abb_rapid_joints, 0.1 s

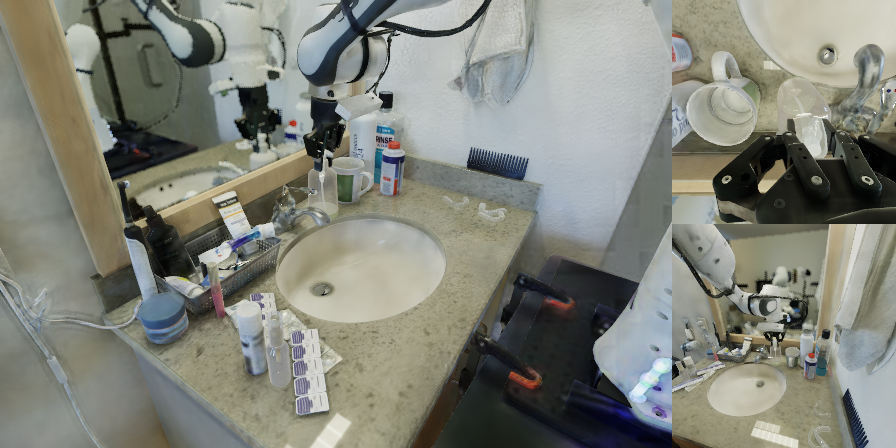R joints -4 36 -5 -93 6 134 -18, 707 -103 143, 9 1 -100, -8 100 0, 36. Camera 110 572 500, 55 -67 -51, -77 -64 0
MoveAbsJ [-4.3,36.3,-5.1,-92.7,5.8,134.0,-18.0], vmax, fine, tool0;
g_MoveTo 35.8;

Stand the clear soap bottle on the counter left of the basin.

MoveAbsJ [-4.2,36.2,-5.2,-93.1,5.7,135.2,-17.9], vmax, fine, tool0;
g_MoveTo 0.0;
